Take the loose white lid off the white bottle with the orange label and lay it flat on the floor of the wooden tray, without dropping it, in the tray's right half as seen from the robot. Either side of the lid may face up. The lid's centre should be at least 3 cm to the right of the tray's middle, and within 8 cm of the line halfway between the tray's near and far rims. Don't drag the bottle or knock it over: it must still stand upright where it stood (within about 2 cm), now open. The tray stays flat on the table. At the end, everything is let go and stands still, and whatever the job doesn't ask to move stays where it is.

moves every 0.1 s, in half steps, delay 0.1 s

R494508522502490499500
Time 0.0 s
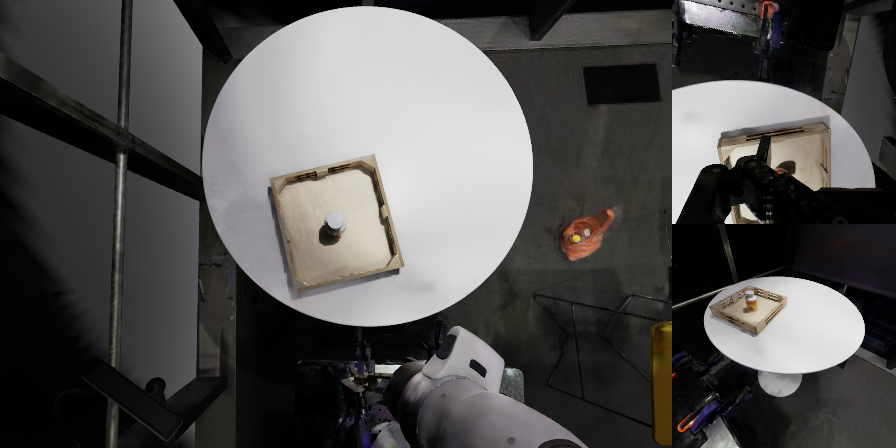C582 R514643213478598497403478488088e537575095

R491516545503482497500
R483524572505470496500
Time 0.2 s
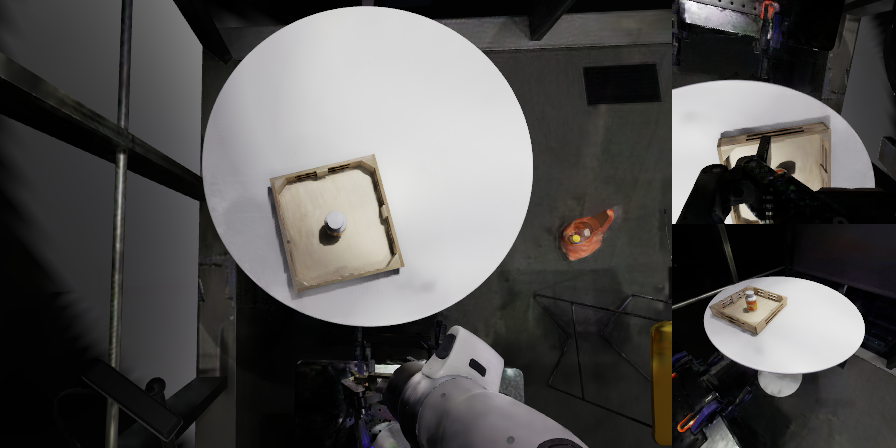C582 R514643213478598498403478486088e537575095

R480530591504464494500
R480530596501464493500
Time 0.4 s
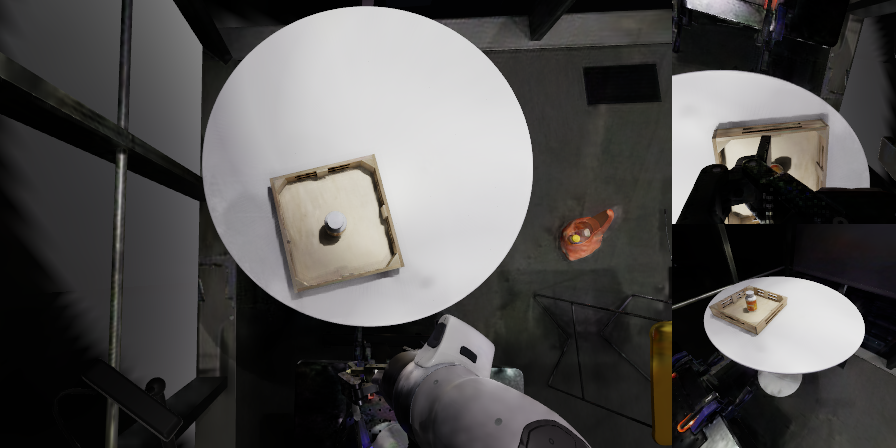C582 R512646219479598498405479477088e537572101

R482530601501462491500
R484530605502462490500
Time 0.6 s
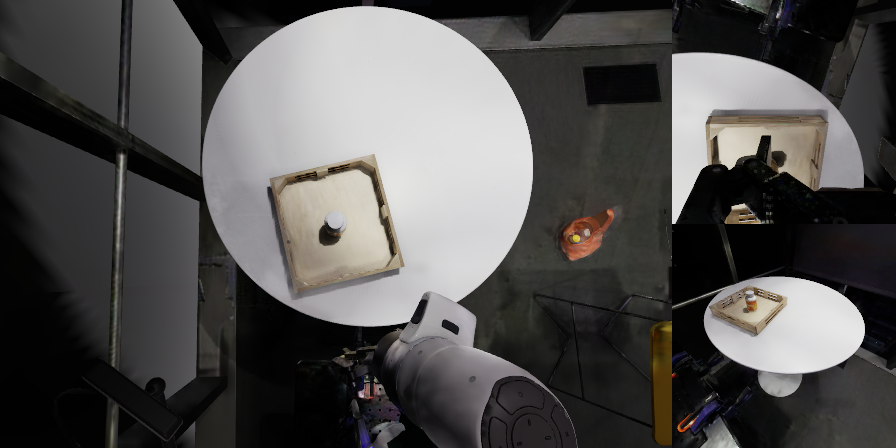C582 R511648223480598497406480471088e537570106

R484526600503462492500
R484528600505462491500
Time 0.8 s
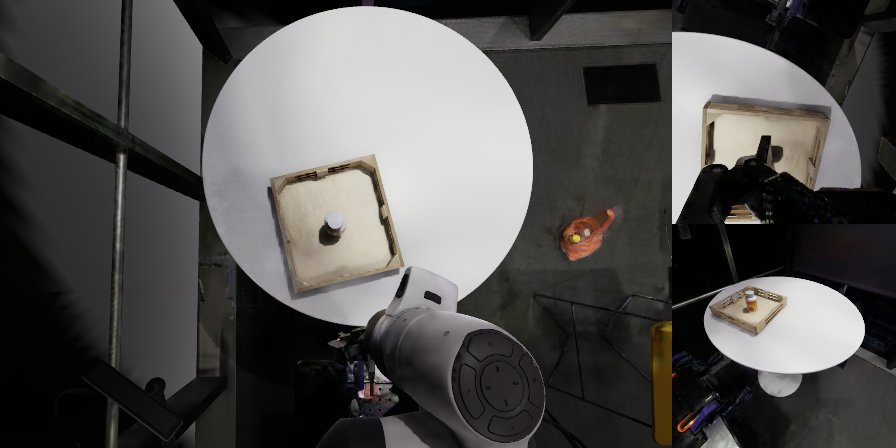C582 R509651230482598496409482463088e536567114

R484528600505460491500
R486526595506462493500
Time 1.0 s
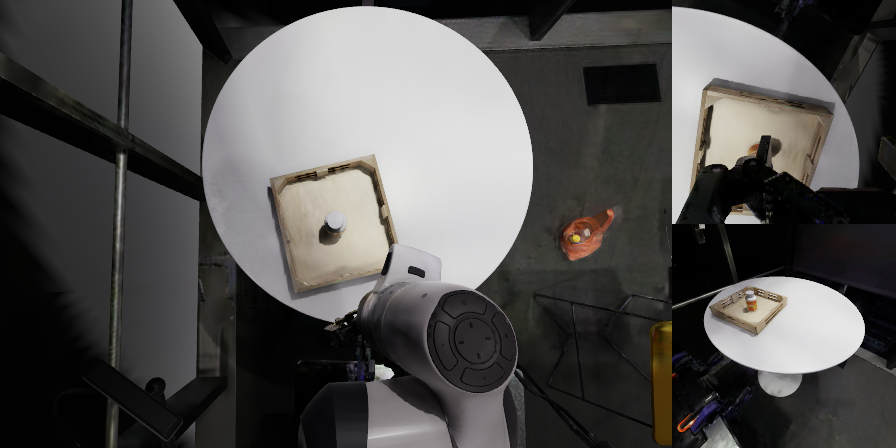C582 R508653236484599495412484455088e535565122

R484530596506462493500
R485534598506462493500
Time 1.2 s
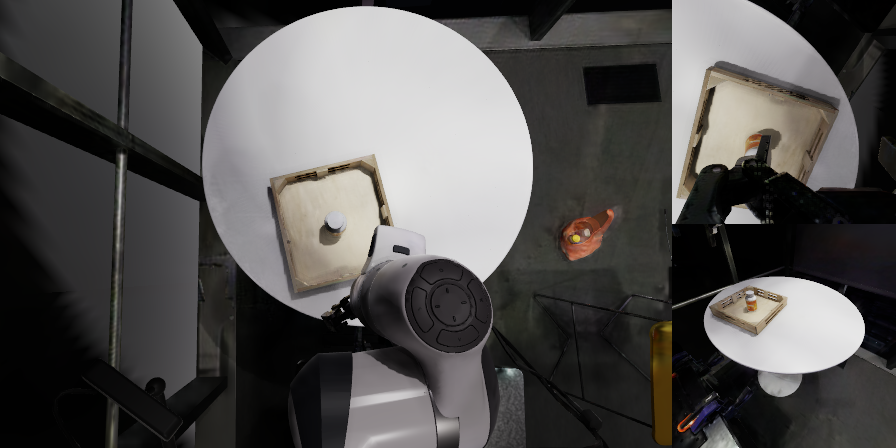C582 R506656242486599495417485447088e534564129

R487534592505464491500
R486538595505462491500
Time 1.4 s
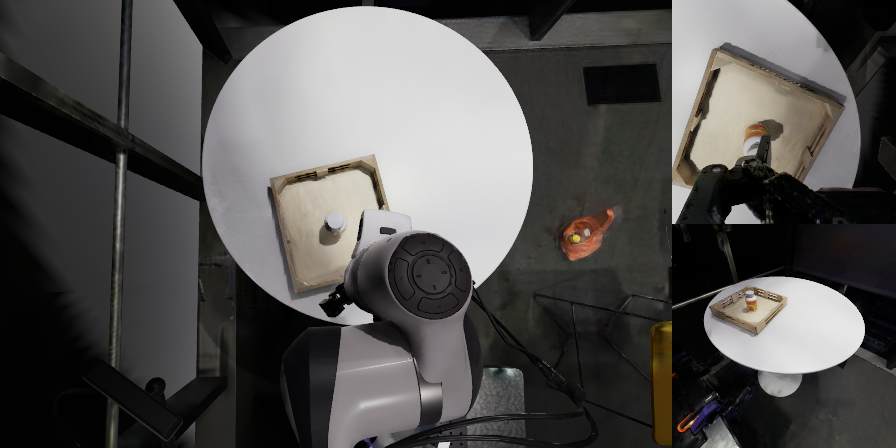C582 R505659248487599495422487439088e533564135

R485540598505462491500
R485540593506462493500
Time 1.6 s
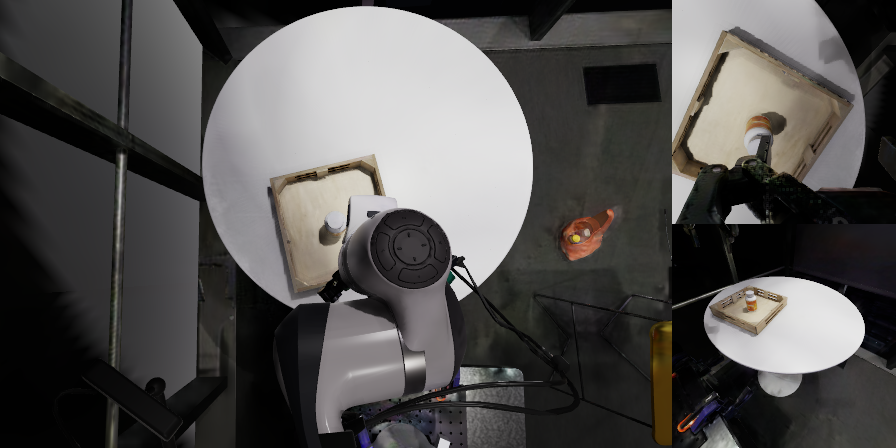C582 R504662253489599495427489432088e531564142

R485544593506462493500
R487550592505462491500
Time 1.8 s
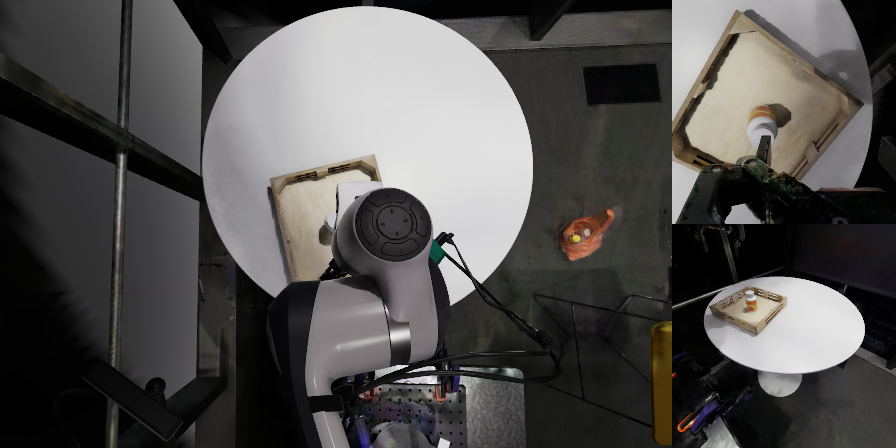C582 R503665259491599496433491426088e530565148

R487548588505464491500
R487554586505462491500
